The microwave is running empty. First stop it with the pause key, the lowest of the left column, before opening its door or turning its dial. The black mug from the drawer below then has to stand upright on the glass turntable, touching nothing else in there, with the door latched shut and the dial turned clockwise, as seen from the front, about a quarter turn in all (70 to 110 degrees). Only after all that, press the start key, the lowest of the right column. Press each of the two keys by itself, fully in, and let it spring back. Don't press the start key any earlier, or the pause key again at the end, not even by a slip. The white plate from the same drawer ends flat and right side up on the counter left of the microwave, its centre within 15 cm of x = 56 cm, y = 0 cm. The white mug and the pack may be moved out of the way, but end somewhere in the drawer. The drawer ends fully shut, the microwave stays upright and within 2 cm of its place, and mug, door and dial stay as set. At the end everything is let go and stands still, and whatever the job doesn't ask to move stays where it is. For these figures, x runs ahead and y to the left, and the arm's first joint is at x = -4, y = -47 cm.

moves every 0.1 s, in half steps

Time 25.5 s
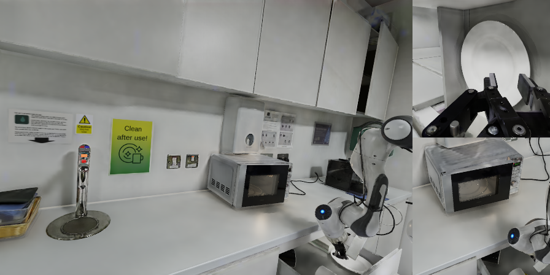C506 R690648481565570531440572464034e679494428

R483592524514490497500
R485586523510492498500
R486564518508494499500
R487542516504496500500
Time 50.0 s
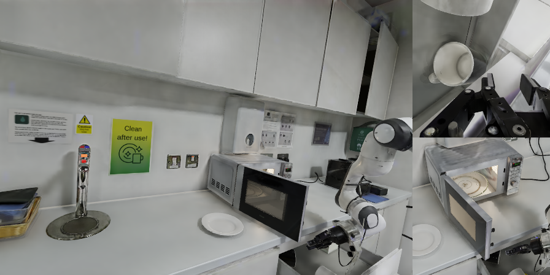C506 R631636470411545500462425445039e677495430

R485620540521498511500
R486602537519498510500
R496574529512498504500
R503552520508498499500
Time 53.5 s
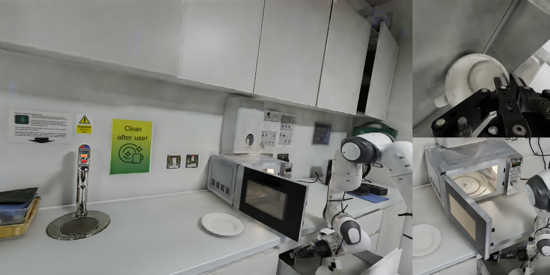C506 R618652475408539506466429438010e661511446

R505508496497500497490
R505508496497500497491
R505508496497500497491
R505508496
R505508496
R505508496
R505508496
R516502496
R526494494
R534488493
R543482490
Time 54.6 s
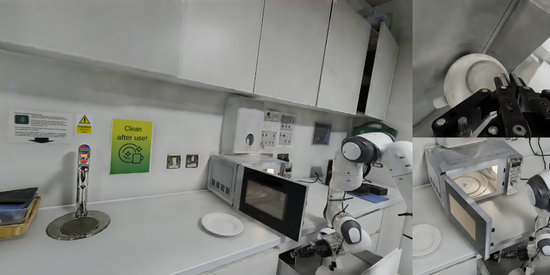C506 R619652476408539506466429438009e662510445

R557480487
R566478483
R566482477496498500492
R563486474494496500492
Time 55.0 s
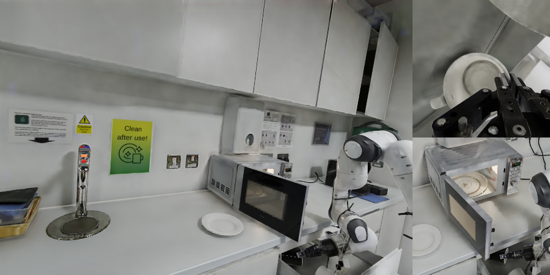C506 R626651475409541506464430439008e664509445

R551498461489488500492
R542508452484478498492
R550496457482474486493
R562484467480472471493
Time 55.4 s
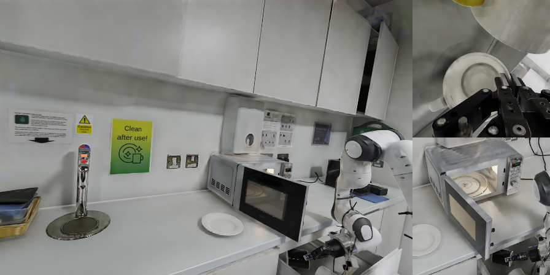C506 R633650470410544495467427440008e667507444

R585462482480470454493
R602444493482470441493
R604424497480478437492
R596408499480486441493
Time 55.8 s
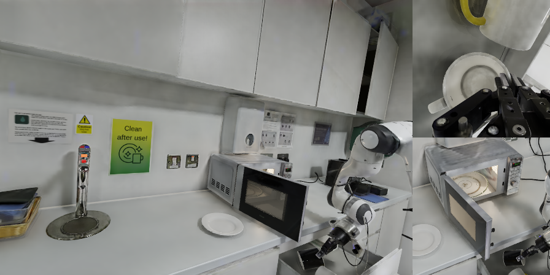C506 R648645470430567477455433442007e675497432

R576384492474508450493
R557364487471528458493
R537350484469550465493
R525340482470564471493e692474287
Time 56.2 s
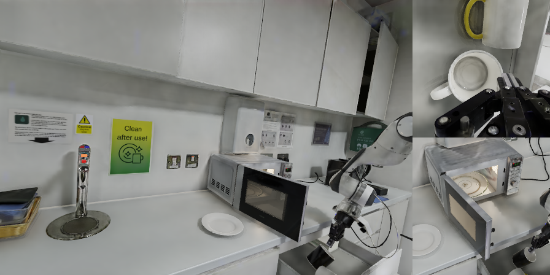C506 R659631473447580473432441458001e692488414

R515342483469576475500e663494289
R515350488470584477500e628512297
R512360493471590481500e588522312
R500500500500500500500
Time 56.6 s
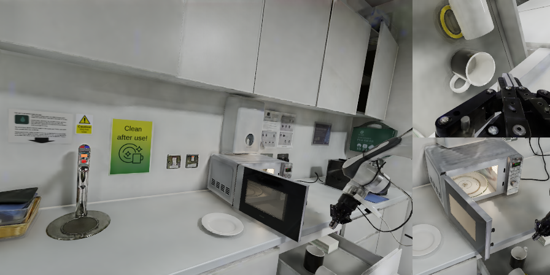C506 R660610476447583484416446496000e709487392

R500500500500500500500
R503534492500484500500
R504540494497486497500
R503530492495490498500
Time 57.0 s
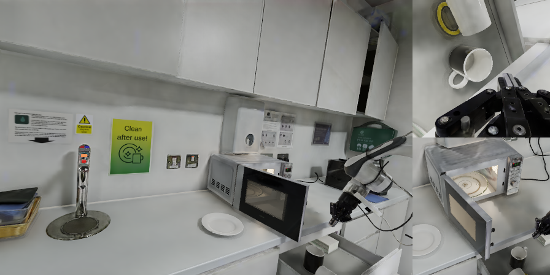C506 R660611476447584486416446494000e710487389

R502518493496492500500
R502510495496494501500
R502506495496494501500
R502506495496494501500
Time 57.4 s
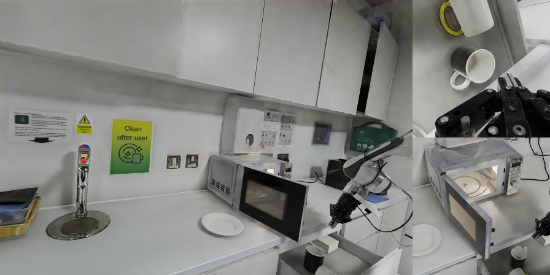C506 R660612476448584485416446493000e709487391

R500504494496496501500
R500502494
R498498494
R499496496
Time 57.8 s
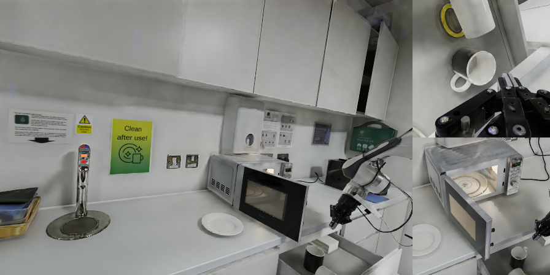C506 R660613476448583483416446492000e708487393

R499496498
hold
hold
hold
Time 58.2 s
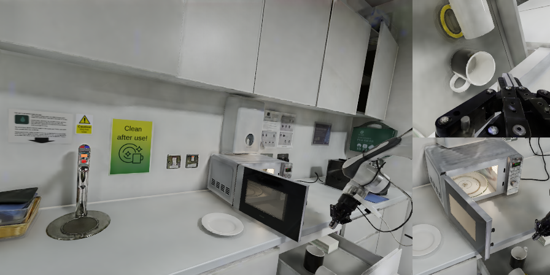C506 R660612476447583482416446493000e708487393

R495514498491516499536
R492528497480534497536
R487550494468556495533
R486570491459572492524
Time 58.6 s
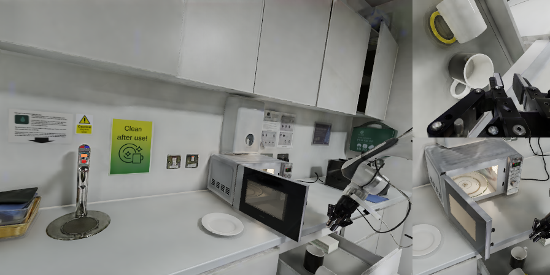C506 R658615476443580483418444512025e706487396

R486584492453582488515
R486592492450586487507
R488594492449586485500
R490594491449586483500
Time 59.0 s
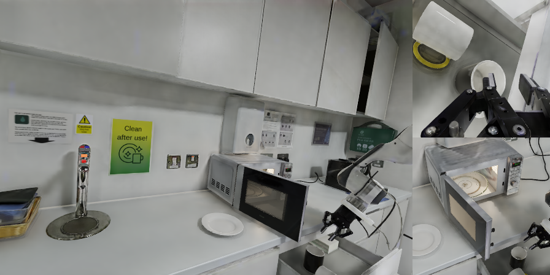C506 R654625475437577488433454558036e699486404

R492594490449588483500
R492594490446588482500
R492588486450588481500
R495582482451588478500
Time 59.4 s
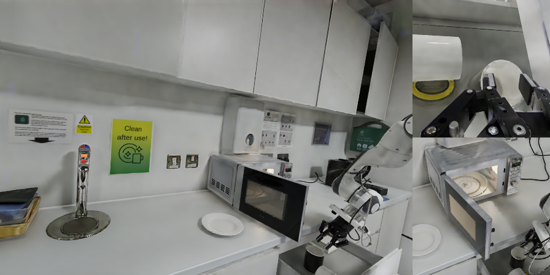C506 R650636475436577497465475590036e690487413

R495564476455588472500
R496548467460588468500
R496528461467586464500
R496512456470582462500
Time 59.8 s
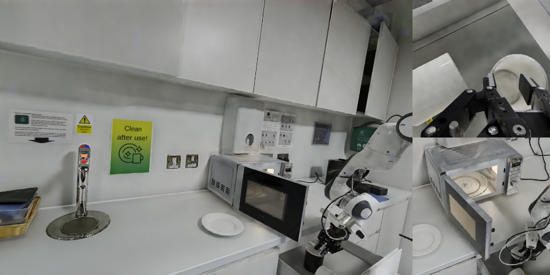C506 R647643473448585506505496600036e683488415

R501502459479568467500
R506492466486554473500
R517490476492536484500
R523488482496524489500
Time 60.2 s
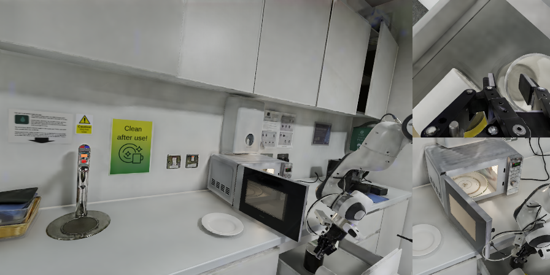C506 R644644470460591509528503596036e680488413

R525488488500514494500
R525488488500510496500
R523490487502508495500
R523490487502506495500
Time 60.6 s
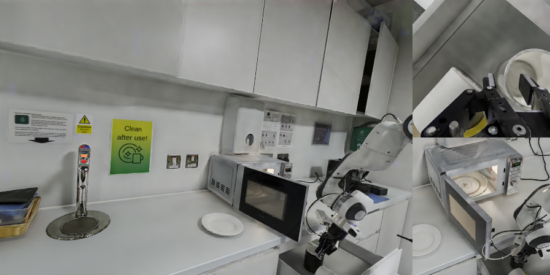C506 R646644469461592510532503595036e680488412

R517490489500504496500
R510490492
R505494496
hold
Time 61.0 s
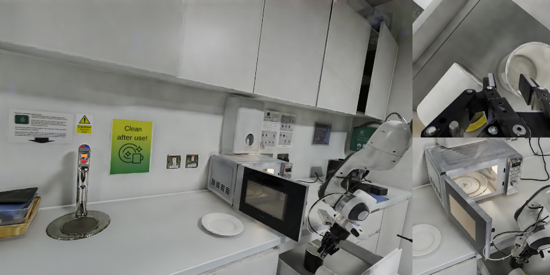C506 R647642468462592511534502594036e683487410

hold
R501504502
R501504504
R501504504
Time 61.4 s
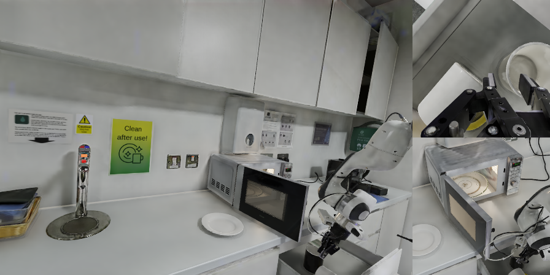C506 R647642468463592511533502594036e683487410

R501504504
R501504502
R501504502
R498504501
R498504501
R498504501
R501504502
R501504502
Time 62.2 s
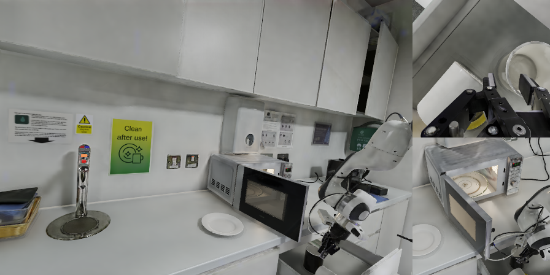C506 R648642468463592511533502594036e683487410

hold
R497502503
R497500503
R497500503
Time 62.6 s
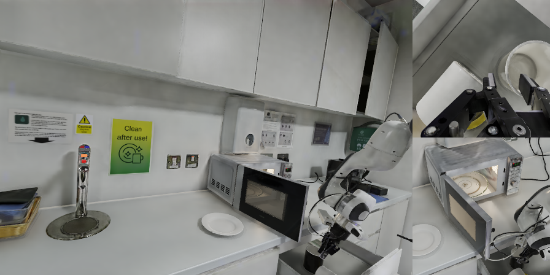C506 R648643468463592511533502594036e683487410

hold
hold
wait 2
R490506506503500501500
R482510513
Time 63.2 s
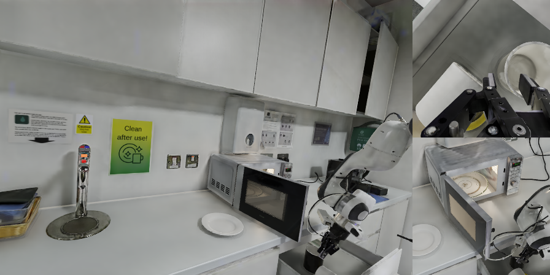C506 R647643469463592511533502594036e682488411

R479520517505500502500
R477528518
R481536512
R486542509
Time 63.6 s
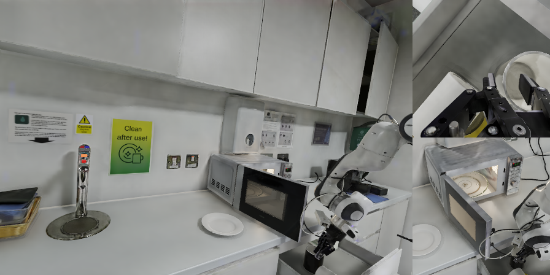C506 R644646471461591513534501594036e677489414

R490546506
R491546504
R493534503
R494522502503496497500
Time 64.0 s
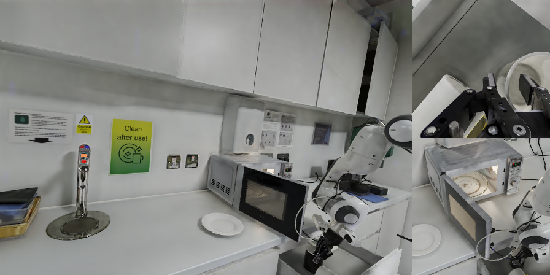C506 R643651471462591512534502594036e671492418

R496510501503496497464
R496504500504496499464
R495500498504498499467
R497500497504498499477
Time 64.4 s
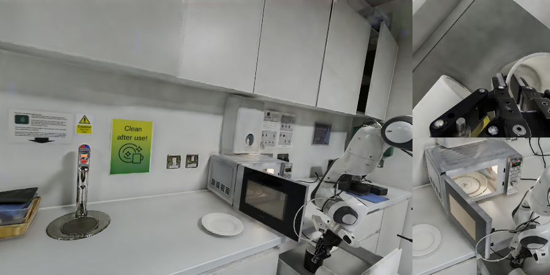C506 R643652472462592513533501594012e669493420

R497500497502498499486
R499500496501498497491
R499500498501498497491
R499500498499498498491
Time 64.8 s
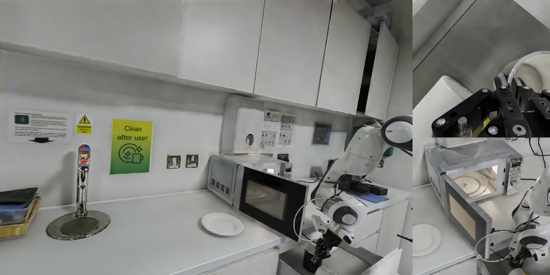C506 R642652472462592513533500595009e669493419

hold
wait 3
R505486496
R509472495
R518458491500498500491
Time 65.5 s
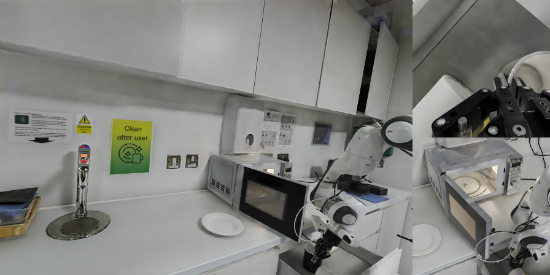C506 R643652471463592512531501595009e670492419

R524442489502498499491
R529432487503494503491
R531424486504492505491
R524436489503494507491
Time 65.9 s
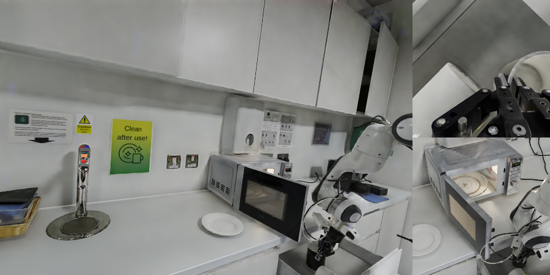C506 R646648470465593509526500597009e675490415

R516448492504498509491
R511462496504502509491
R510472498503504507491
R508476499502504506491
